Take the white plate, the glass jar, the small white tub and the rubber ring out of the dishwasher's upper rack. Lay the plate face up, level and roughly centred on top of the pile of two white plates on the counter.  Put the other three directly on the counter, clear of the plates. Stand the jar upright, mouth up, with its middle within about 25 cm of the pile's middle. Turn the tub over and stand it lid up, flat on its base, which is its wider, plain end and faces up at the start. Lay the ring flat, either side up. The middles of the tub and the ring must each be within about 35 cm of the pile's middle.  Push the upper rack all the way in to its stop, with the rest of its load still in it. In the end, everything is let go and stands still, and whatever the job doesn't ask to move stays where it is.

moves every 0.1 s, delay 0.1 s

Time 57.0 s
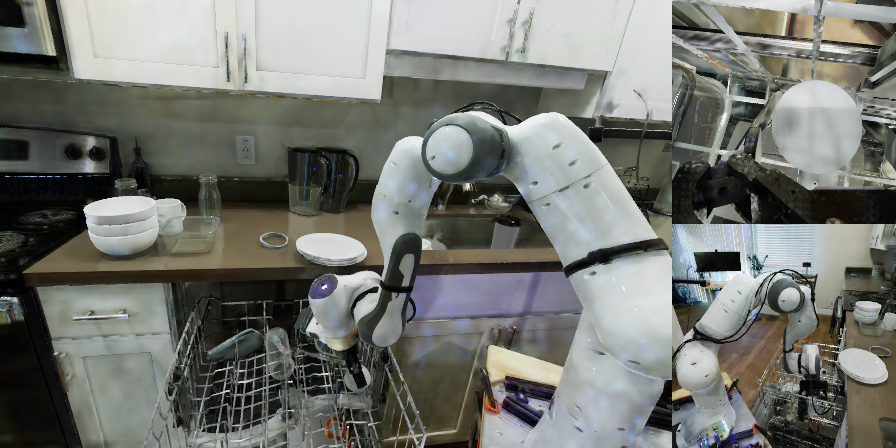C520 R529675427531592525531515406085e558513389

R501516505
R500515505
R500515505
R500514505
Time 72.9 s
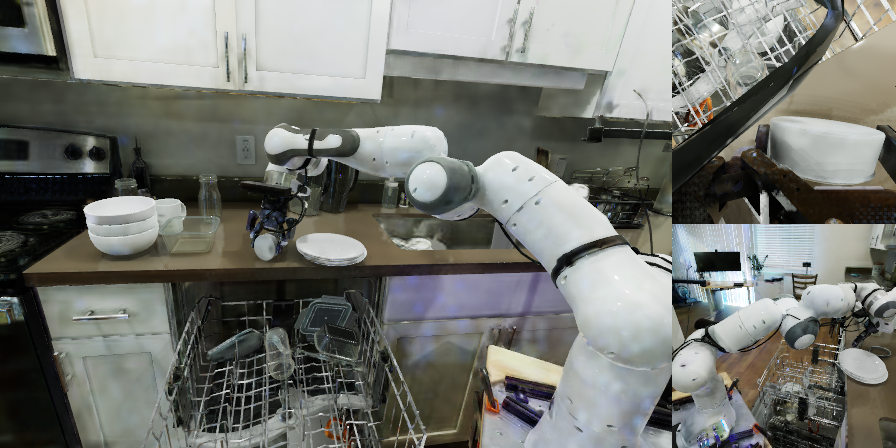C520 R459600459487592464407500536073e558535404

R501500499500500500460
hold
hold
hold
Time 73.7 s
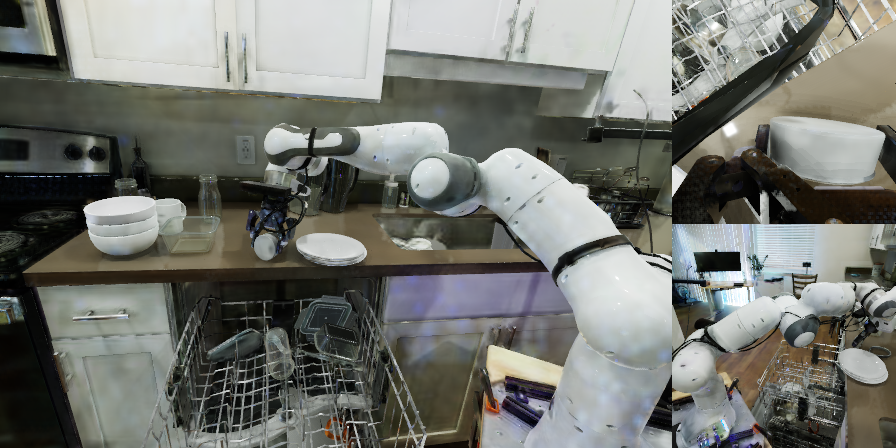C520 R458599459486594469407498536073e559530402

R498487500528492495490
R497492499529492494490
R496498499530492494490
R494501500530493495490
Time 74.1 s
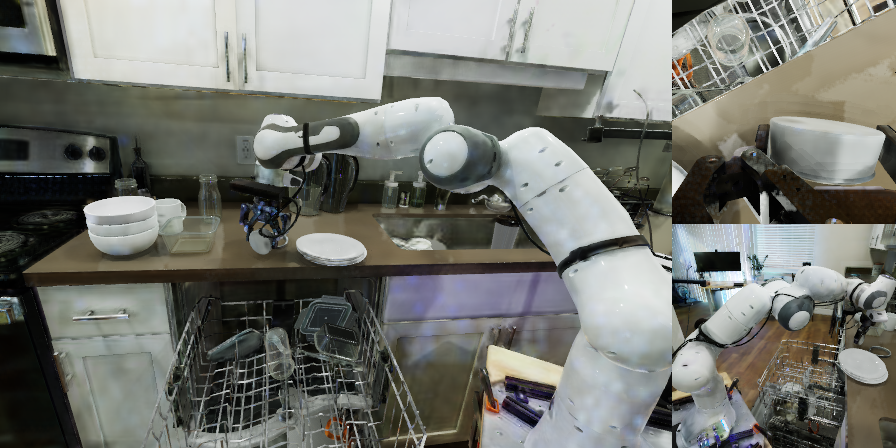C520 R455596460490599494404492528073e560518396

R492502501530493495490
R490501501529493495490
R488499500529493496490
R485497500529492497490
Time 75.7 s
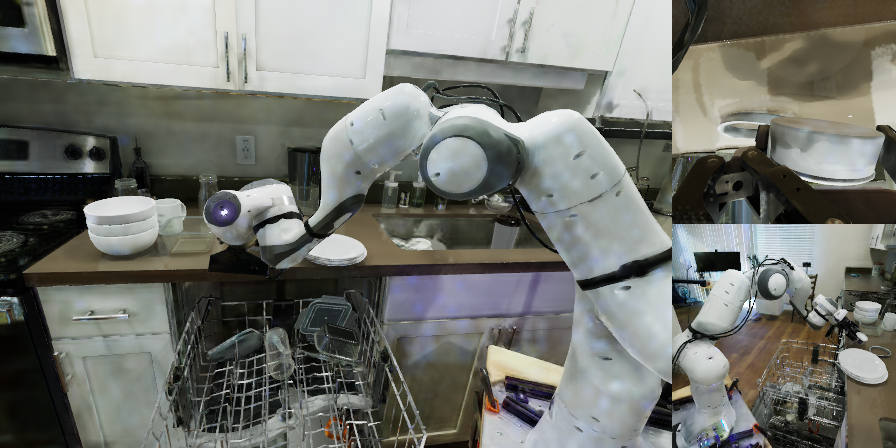C520 R447597467493551586400495495073e548511368

R461503492526490498490
R462502491523491498490
R463498490518493499490
R464498489513494500490
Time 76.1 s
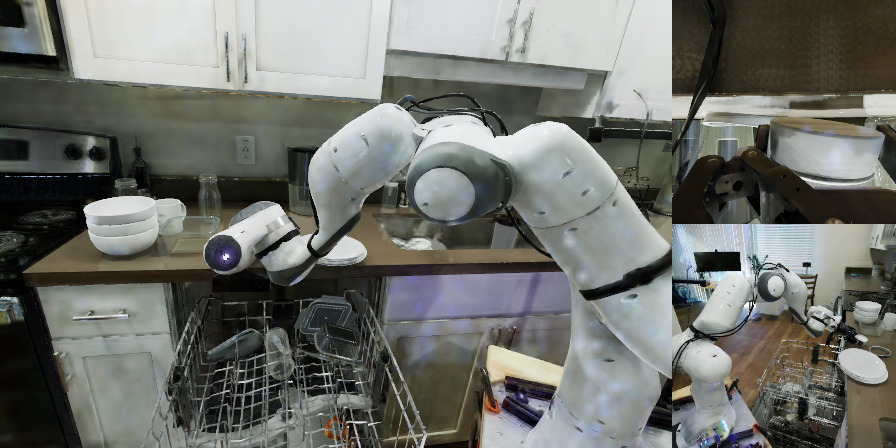C520 R445601468490536593401500490073e543516364

R464498488510494501490
R465500488509494501490
R466502488508495501490
R467501487507495501490
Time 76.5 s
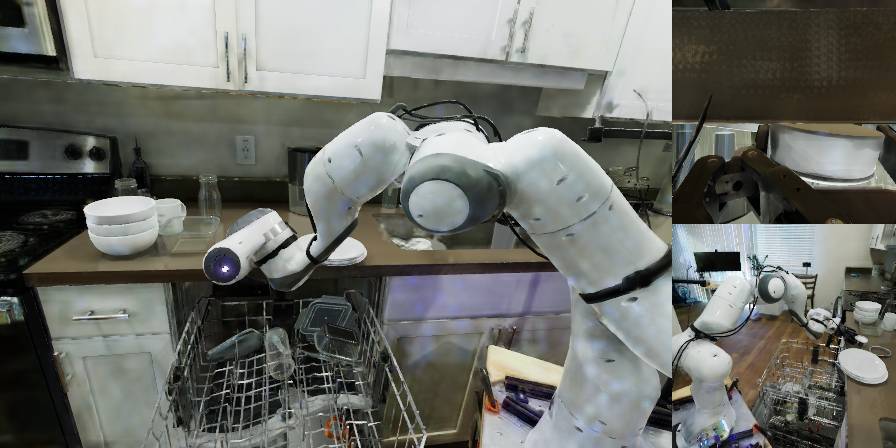C520 R445601468490533594401500489073e542518363

R467501486507495501490
R468501485506495501490
R468501485506494501490
R468501485506494500490
R468501485506494500490
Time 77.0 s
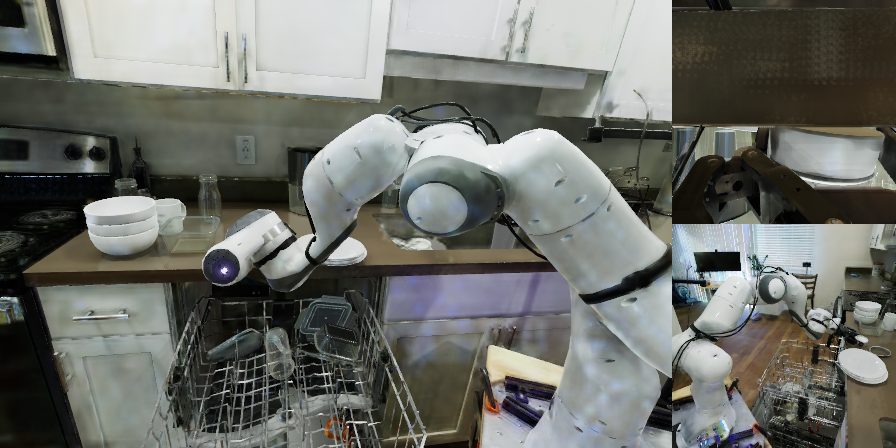C520 R444602468489532594401500489073e541520363

R470500487505495501490
R476500490504497502490
R482499494502498502490
R490499498
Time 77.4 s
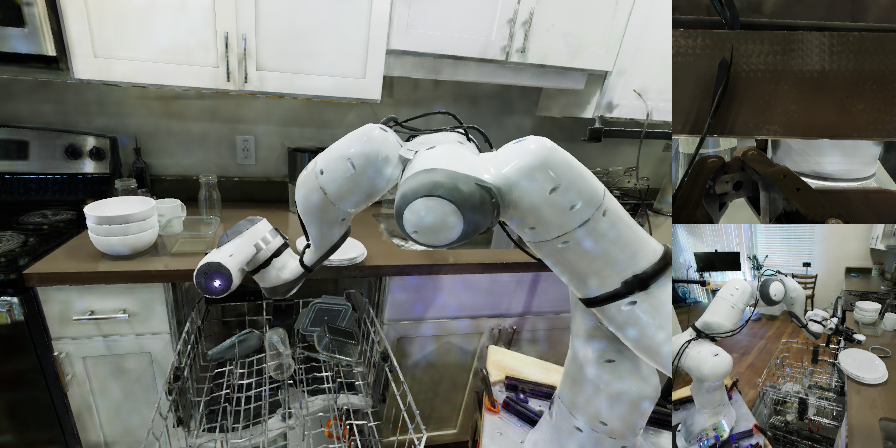C520 R438602465486527595401501485073e540523362

R495499500
hold
R501499502
R502499502
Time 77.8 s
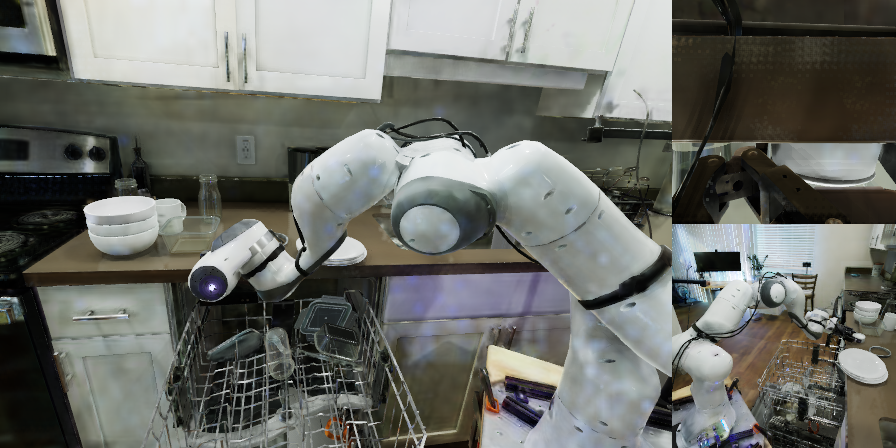C520 R436602464485527595401500485072e539524362

R502500502
R503500501
R503500501
R503500500
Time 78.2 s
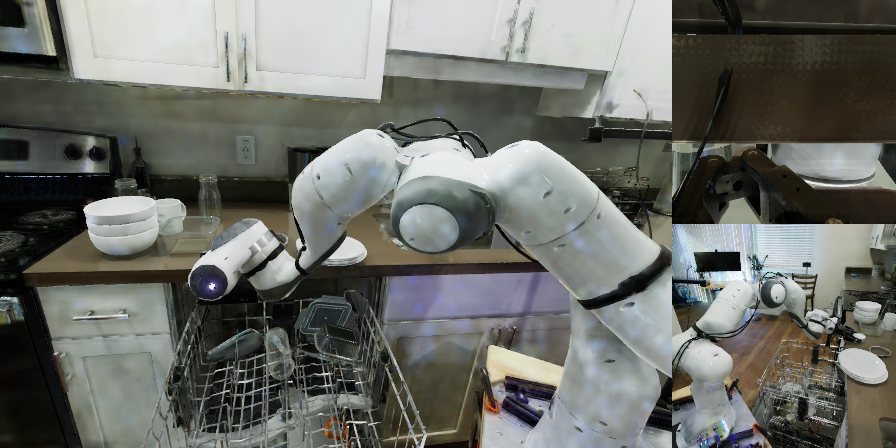C520 R436602465485527595401500485072e539524362

R502500500
R502500499
R502500499
R502500499499500499514
R502500499499500499512
R502500499499500499512
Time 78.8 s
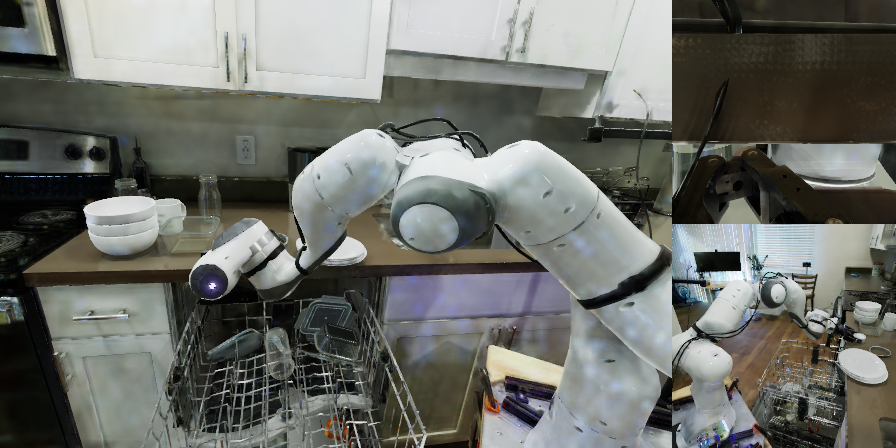C520 R436602465485527595401500485077e539524363

R502498499500500499507
R501495499
R501495499
R501495499
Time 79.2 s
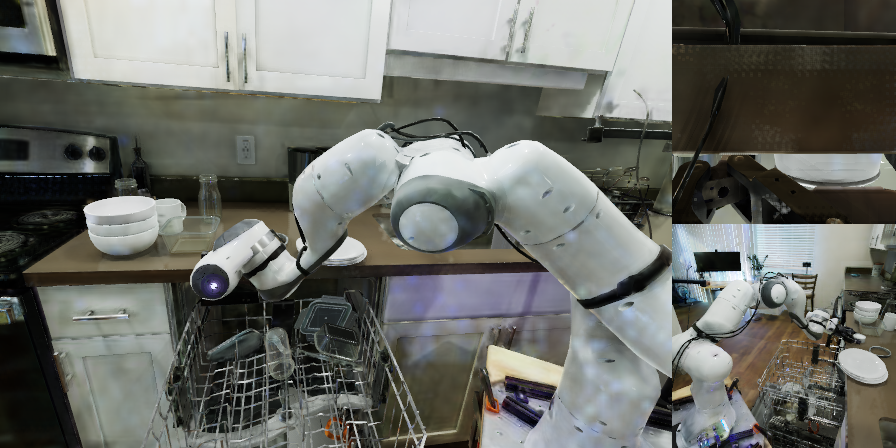C520 R436603465485528595401500485085e539524363

R501496499
R501497499
R501498498
R500499498
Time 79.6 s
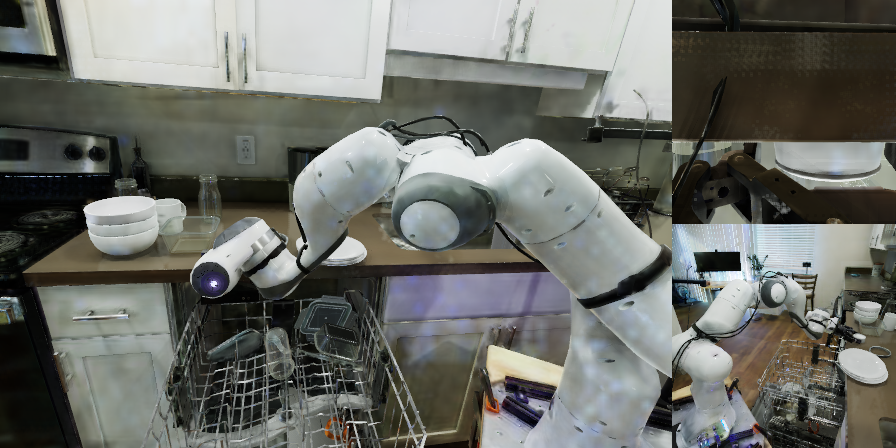C520 R436602465485528595401500484085e539523362

R502496487
R504492477
R507488467
R511484462
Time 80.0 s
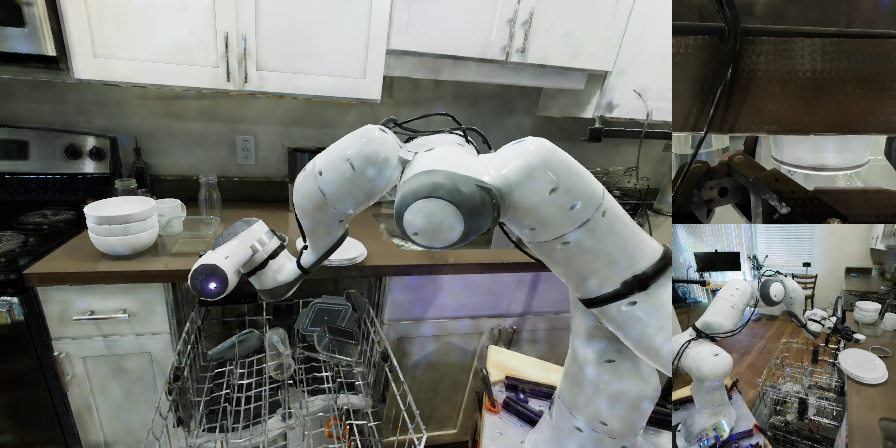C520 R436601460484528595401501483085e540521360

R518485459502499497500
R525487459502497494500
R525490467503497494500
R529490469504496491500
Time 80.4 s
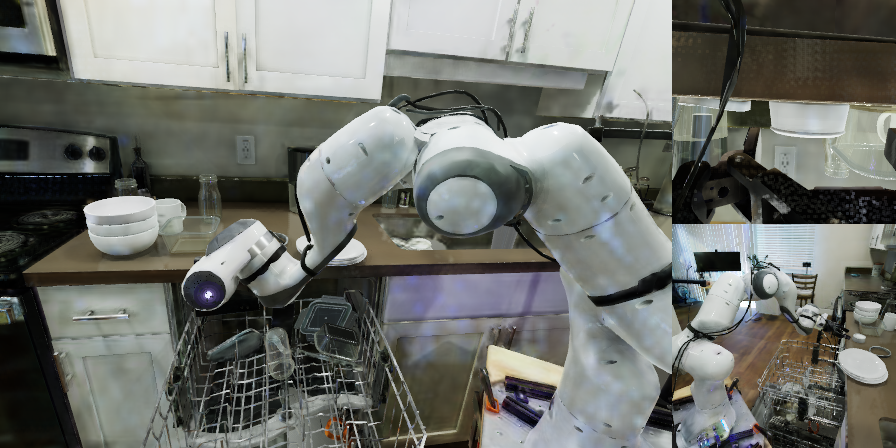C520 R439599447483529594402506480085e543514354

R531490469505494489500
R528490472505494489500
R529489470505493488500
R530488469506492487500
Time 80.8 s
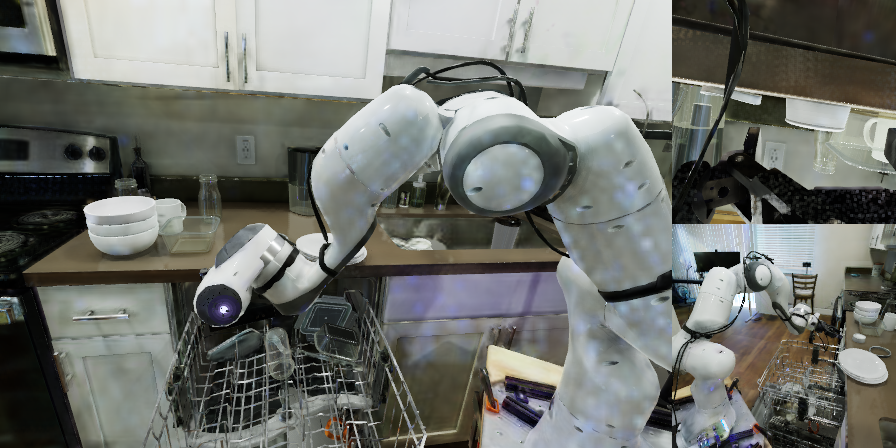C520 R446599437480529594405518474085e549506349

R527487472506493488500
R520488483510489471500
R511488494515485454500
R504488502518482441500
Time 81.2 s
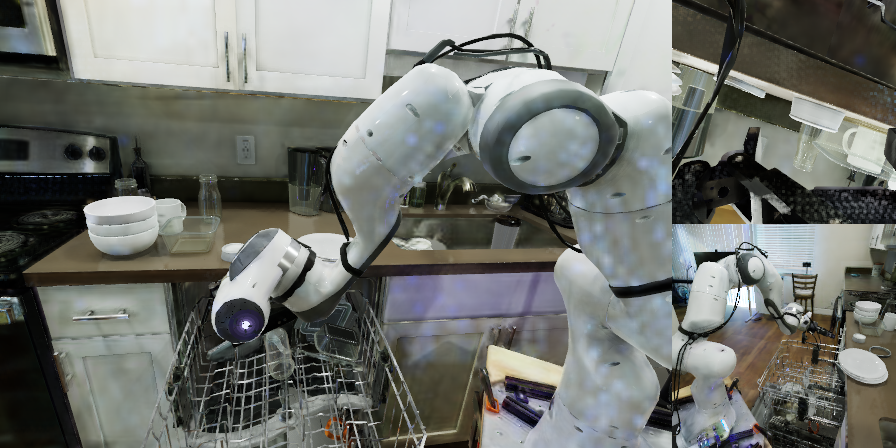C520 R453598428477529593417544466085e553500346

R500489506520480435500
R498490507521480435500
R497490507516485452500
R496491507517485451500
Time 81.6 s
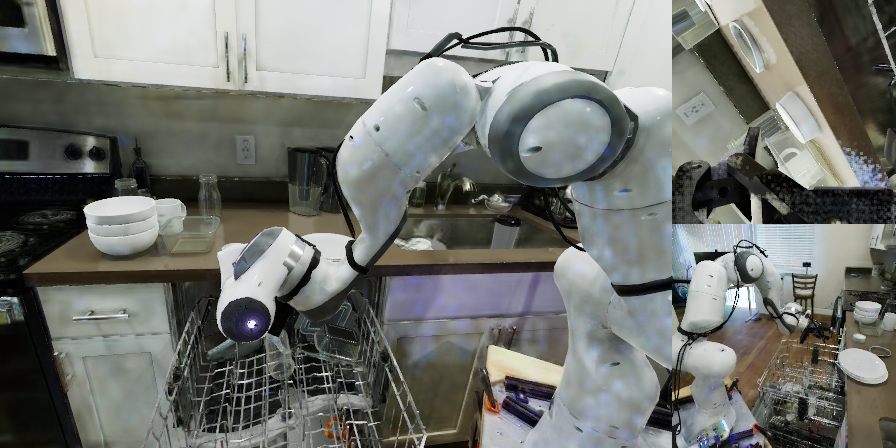C520 R454597428477529593469588465085e555499346

R496491507518483445500
R496491507520481437500
R496490507520481435500
R496490507516486452500
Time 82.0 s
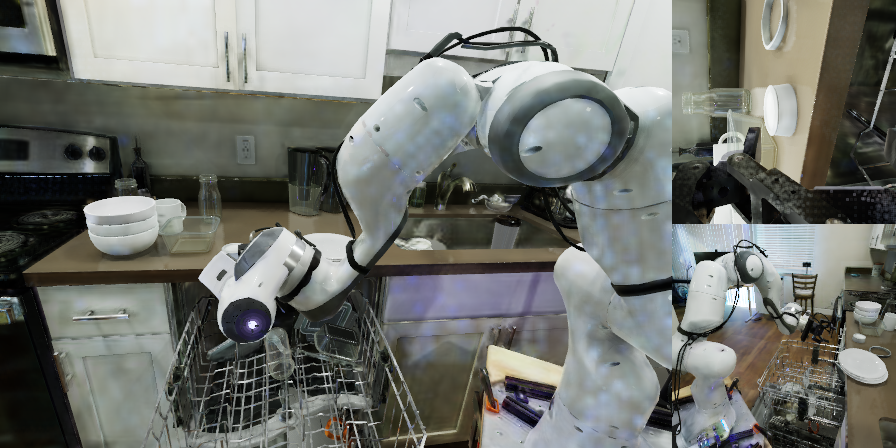C520 R454597428477529593533592479085e555499346

R495490507516485451500
R495491507517484446500
R495491507519481438500
R503503503517484451500
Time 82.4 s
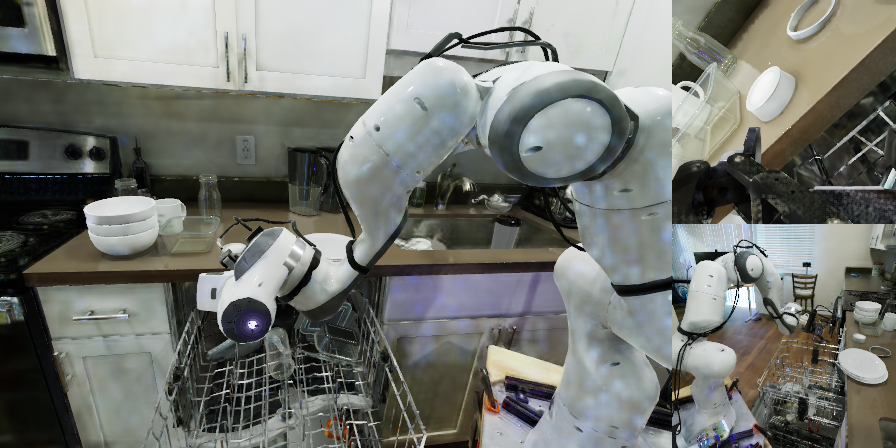C520 R454597428477529593580560501085e555499346

R511515499514486466500
R514521496510489479500
R517526494509490485500
R517528492509490487500
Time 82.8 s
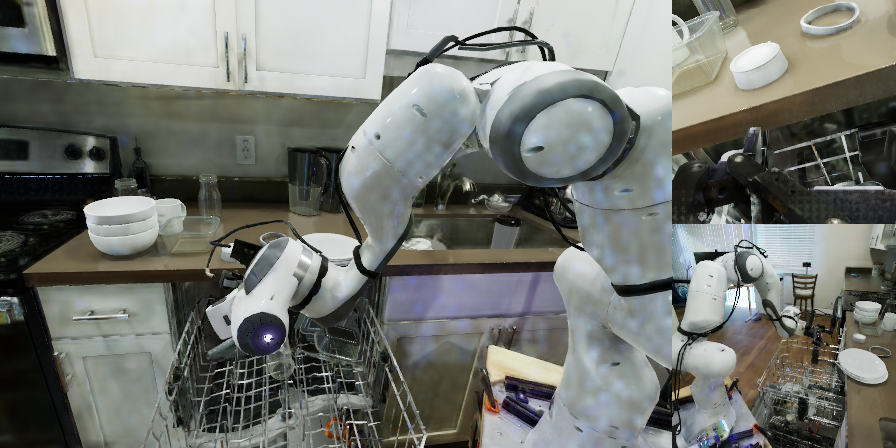C520 R460604426473528592594530518085e555499345

R514525494508491490500
R514527494508491490500
R514529494509491490500
R511526496509492491500
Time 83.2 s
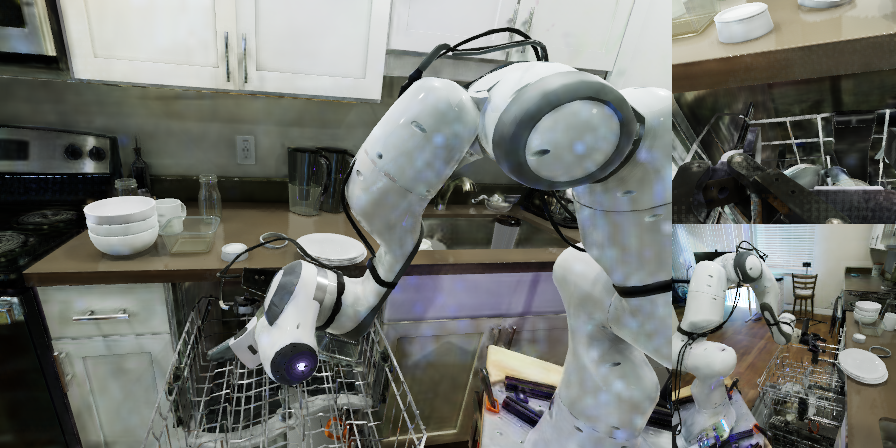C520 R467614422468528590595516528085e554500344

R511528495509491491500
R510528495509491491500
R508526496508491492500
R502517499507494495500
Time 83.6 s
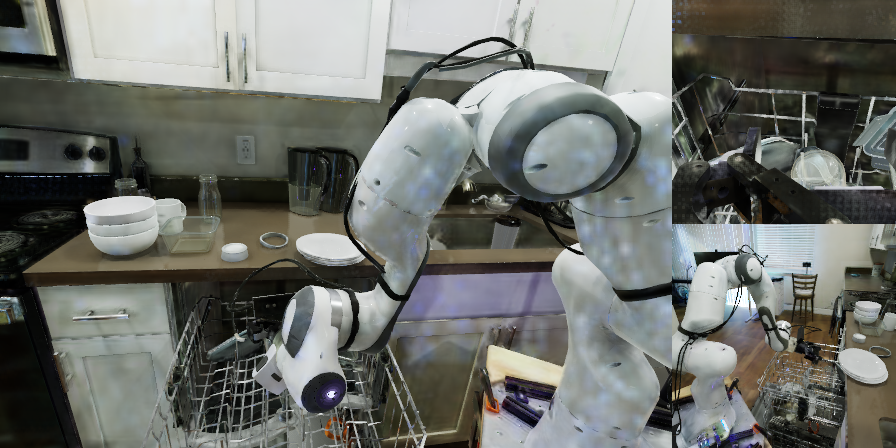C520 R474624419464528589593501537085e552502342

R499514501506495497500
R497511501506495498500
R497510502506495498500
R496509502505495498500
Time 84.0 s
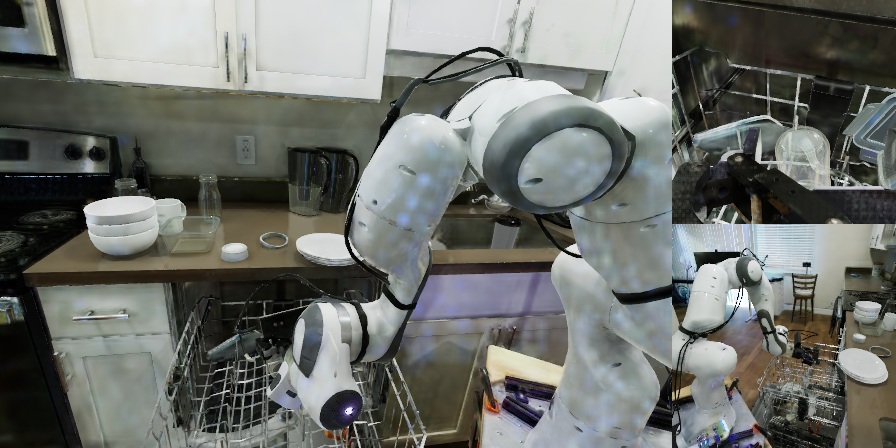C520 R478629417462528588591494541085e550504341

R495508502505496499500
R493506503505496500500
R492505503505497500500
R492505503504497500500
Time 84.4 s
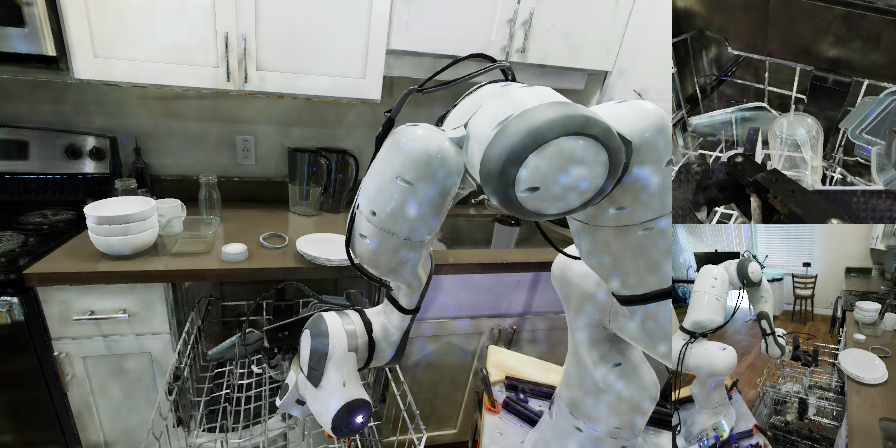C520 R480632416460528587589490544085e549505340

R492505503504497500500
R491503504504497501500
R490501505504498502500
R488499505503498503500
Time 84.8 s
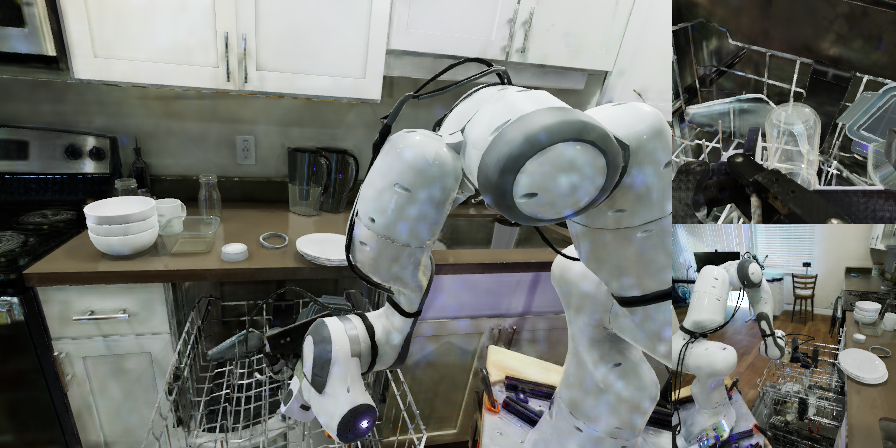C520 R481634415460528587588487545085e549506339

R487498505503498503500
R487498505503498503500
R488498506503499503500
R489499505502499503500
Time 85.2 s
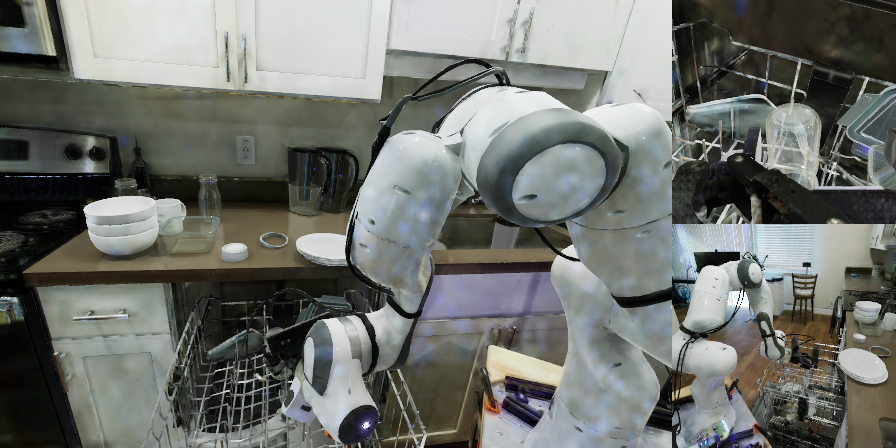C520 R481634416459527587588486546085e548507339

R490501504501500503500
R493501503
R496502503
R499501502
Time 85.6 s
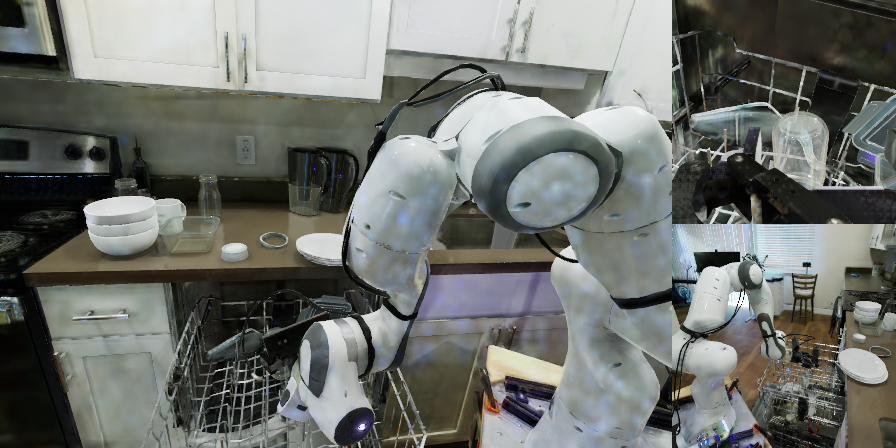C520 R478634416458525587588487546085e547508339

hold
hold
R501499501
R501499501
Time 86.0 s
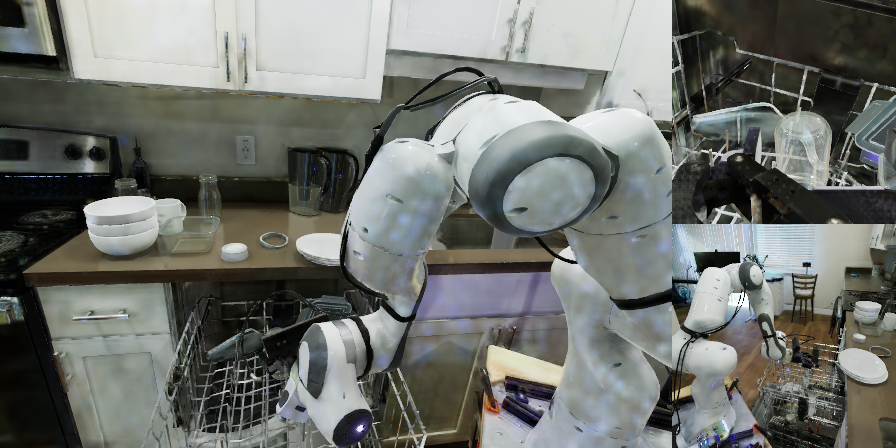C520 R478634416458525587588488546085e547509339

R501499501
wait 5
R496510508
R492522517
R491525519
R488535523
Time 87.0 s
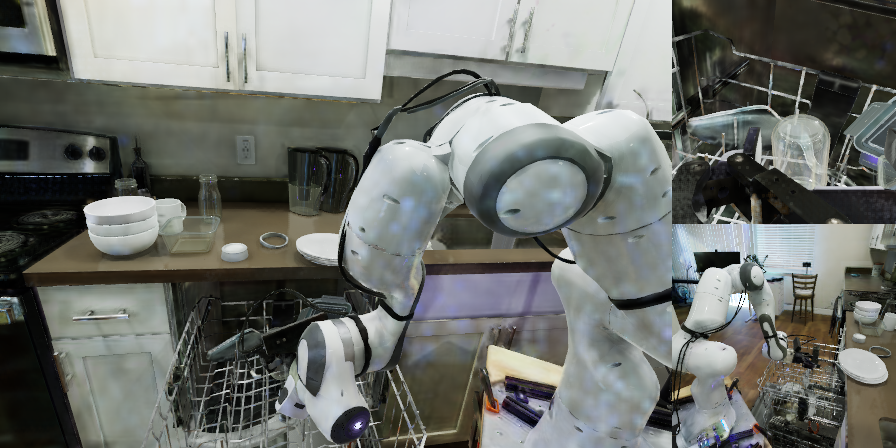C520 R477635420458524588588488545085e545511341

R487540522
R486538518
R486536517499498499500
R487532514
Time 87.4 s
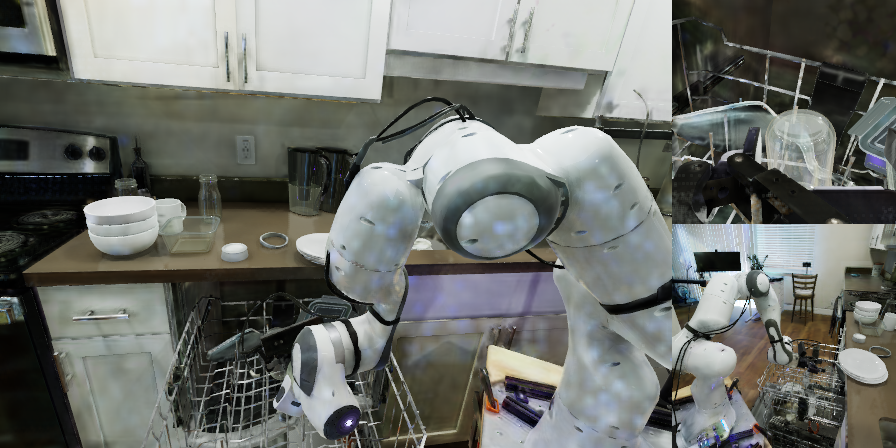C520 R475643427459523588588487545085e540518343

R488529512
R489525510
R490522508
R491519506
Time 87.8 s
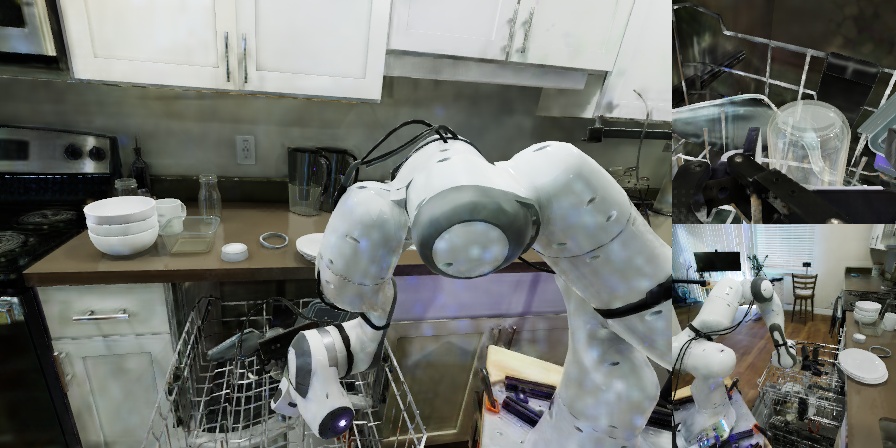C520 R473648431458523588588487545085e537524345

R493518505
R493517505
R494517505
R494517505
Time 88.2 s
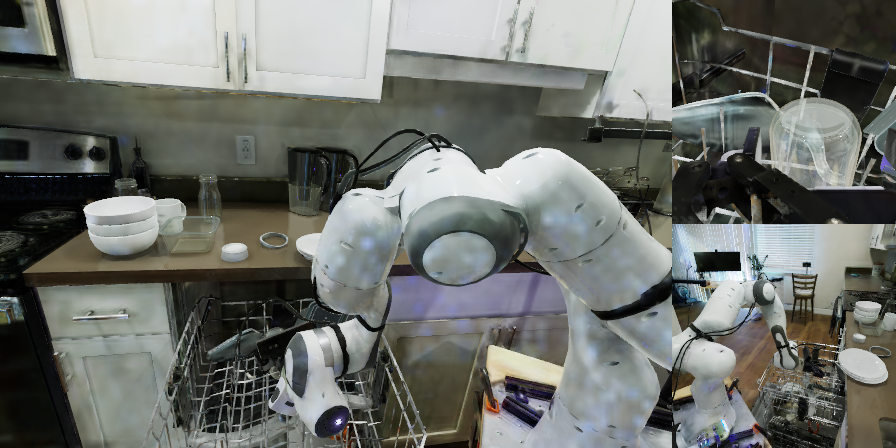C520 R471650433458523588588487545085e536527347

R495515503
R496514501
R497512499
R498511498
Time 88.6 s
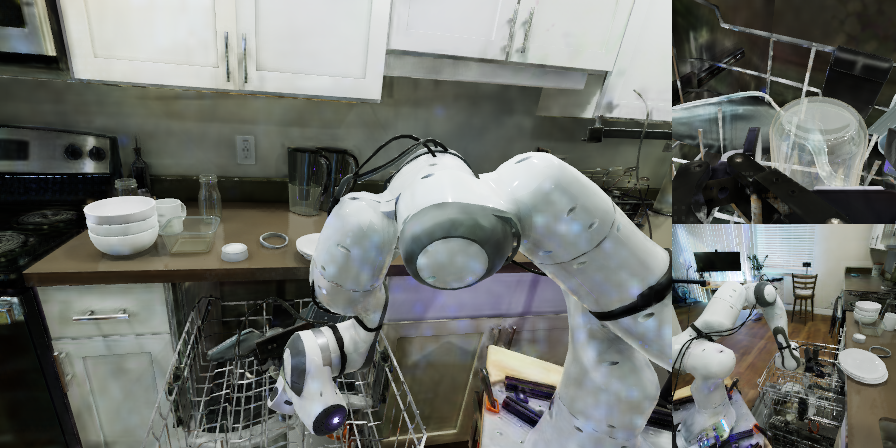C520 R470651435458523588588487545085e536528348

R498511497
R499510497
R499509498
R499506499
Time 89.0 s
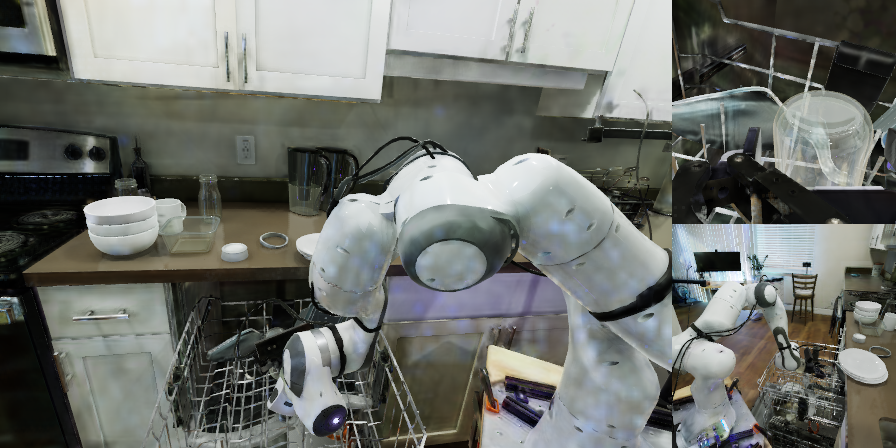C520 R470653434458524587588487546085e535529348

R499503500
hold
hold
hold
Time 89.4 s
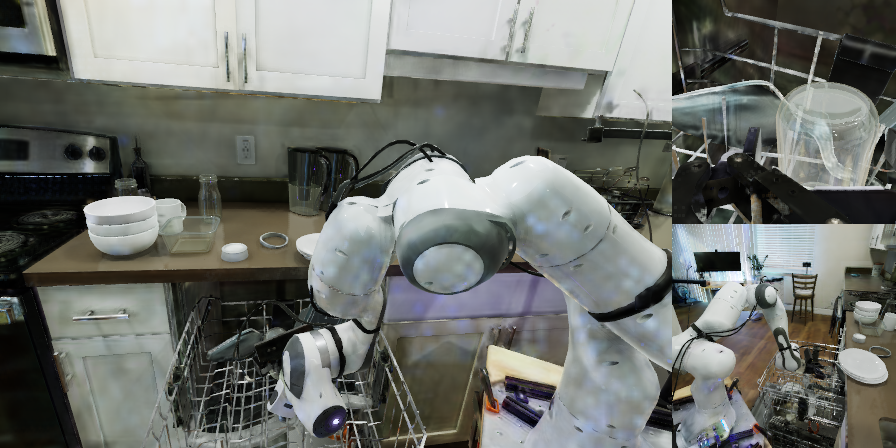C520 R470654434457525587588487547085e535530348

hold
hold
R501499499500500499460
R501499499500500499460
R501499499500500499460
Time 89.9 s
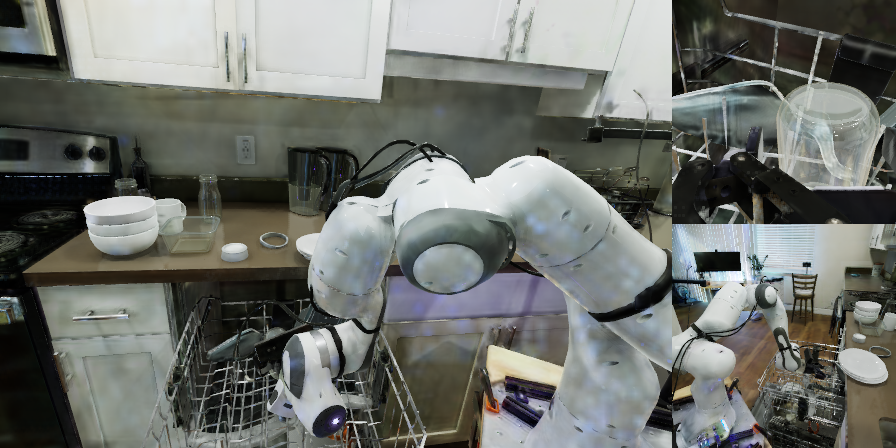C520 R470654434457525587588487547073e535530348

R501499500500500500460
R501499500500500500460
R501499499500500500460
R501499499500500500460
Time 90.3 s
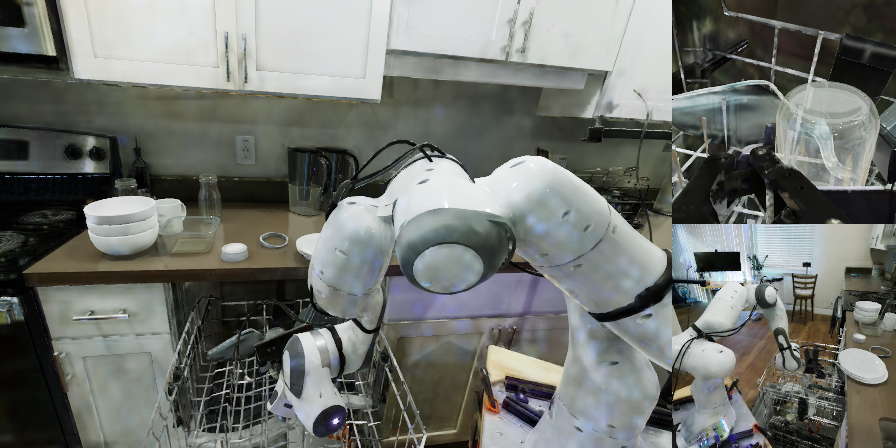C520 R470654434457525587588487547064e535529348

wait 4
R499487499
R497475498
R494455495
R492437492
R493424489501503505490
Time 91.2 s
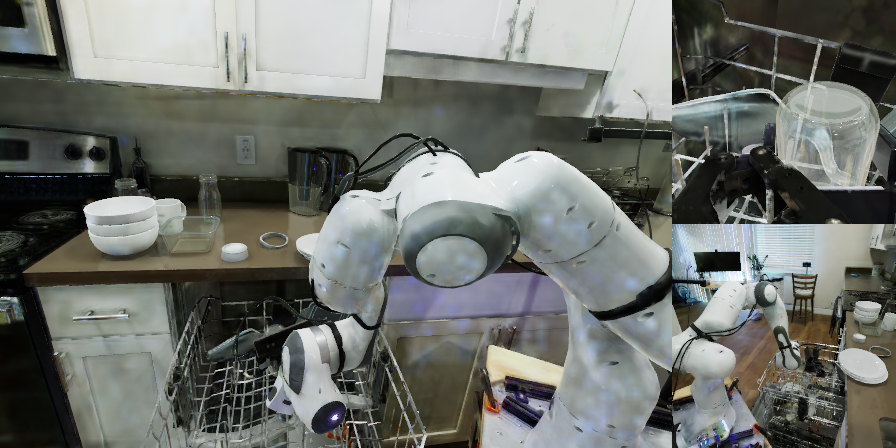C520 R468648434457525587588488546064e537524348

R495418486502506511490
R500423484503509516490
R501428482505511520490
R501433480506511522490
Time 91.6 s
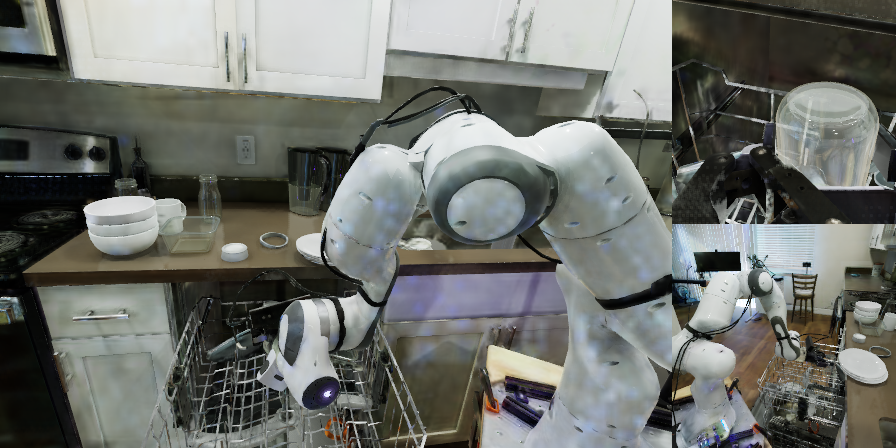C520 R466628433461519590591498541064e543513347

R506438483507513523490
R511441488507513523490
R513441492507514524490
R513441493506514524490
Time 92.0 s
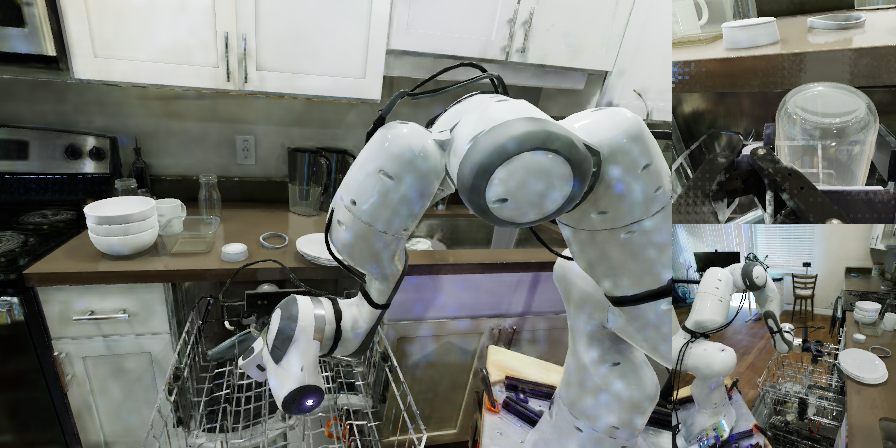C520 R465612428467506594594516531064e547507343

R513440492506514524490
R511440491506514524490
R510441490506514524490
R508457492500510538490
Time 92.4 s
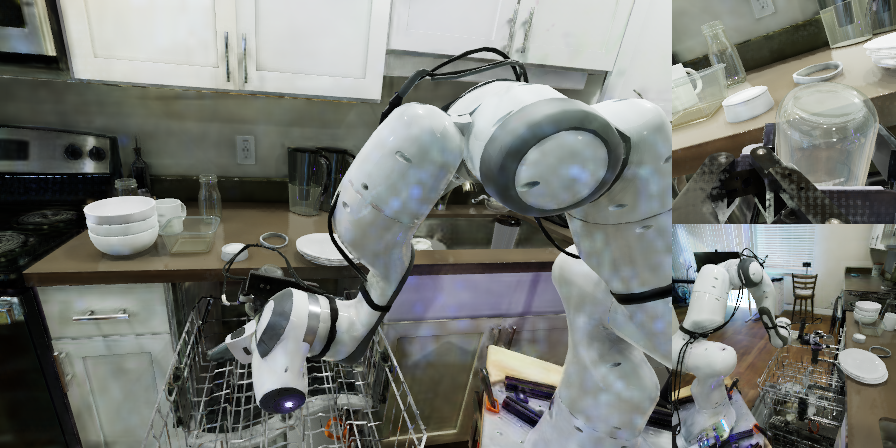C520 R467597426479495598591536522064e550504341

R506472495495505551490
R506485497492501561490
R507490499491499566490
R506492499491499568490
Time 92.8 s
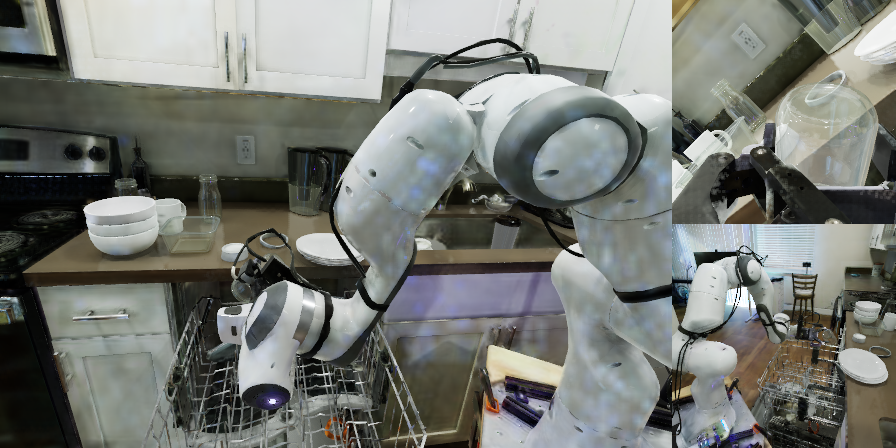C520 R467592425482493598558580516064e552503340

R506492500490498569490
R506492500490498570490
R506492500490498570490
R506492500490498570490
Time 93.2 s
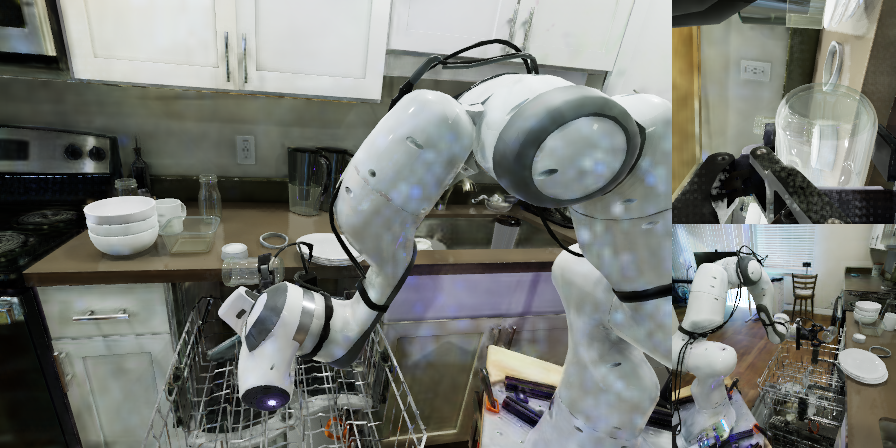C520 R468592425483493598491599506064e551503341

R505491500490498569490
R505491500490498569490
R504490500491497569490
R501488515496499557490
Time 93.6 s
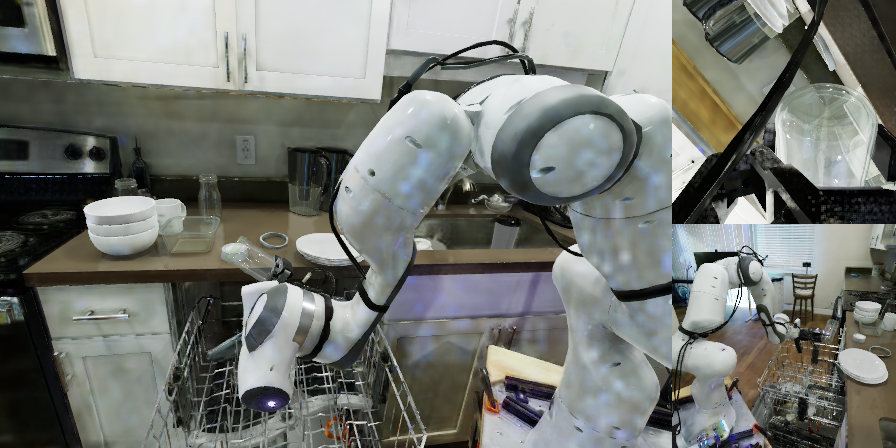C520 R468592425484493598429570493064e551503342

R497486529500502545490
R496487528503503528490
R491489535505503523490
R488490538507503523490
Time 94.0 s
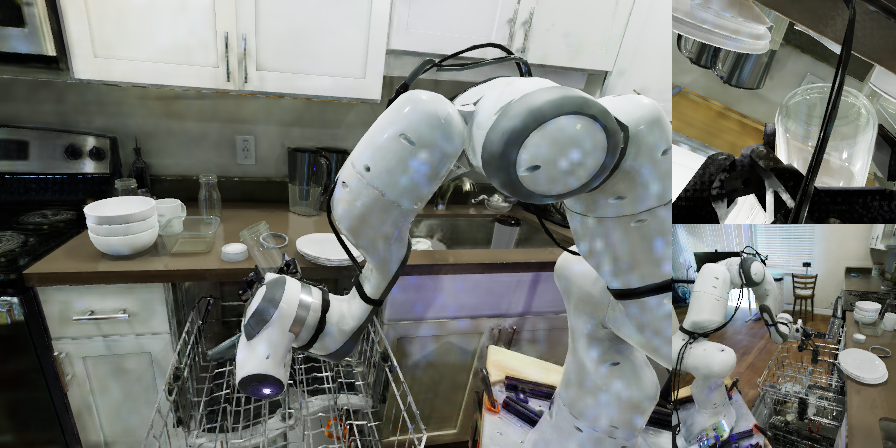C520 R468590432488491599408538492064e550504345

R489493529507503518490
R487493533508503519490
R486492536508503521490
R488492528508502517490
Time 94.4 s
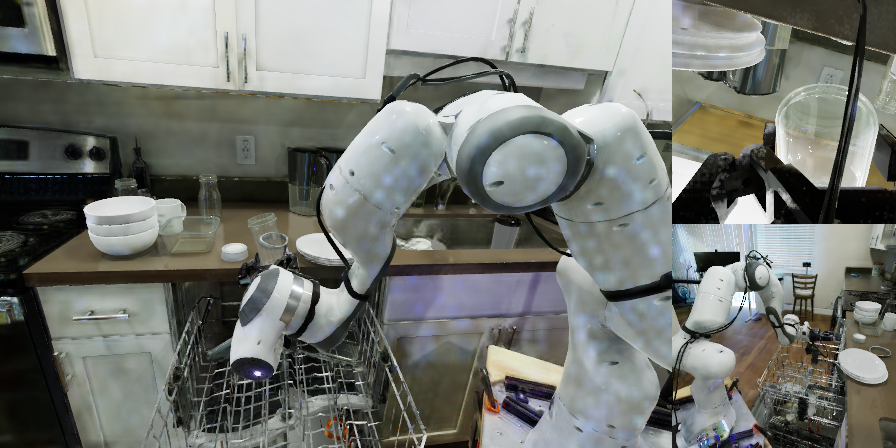C520 R467588442493487599402519495064e547508348

R487495533508503517490
R488497533508503516490
R488498532508503515490
R490503528507502511490
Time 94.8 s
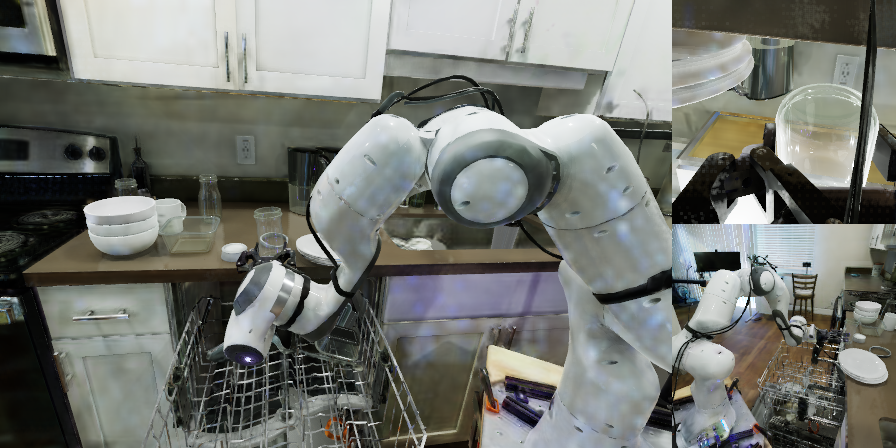C520 R465588452498483599400502498064e543513352

R491507523506502507490
R492509517505501504490
R492508513505500502490
R492506511504500502490
